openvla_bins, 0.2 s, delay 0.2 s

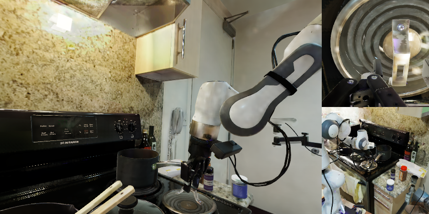R 100 260 536, -19 98 10, -69 -6 -72, 48. Camera 360, 5 -100 3

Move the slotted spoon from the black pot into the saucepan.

116 110 114 116 131 135 179
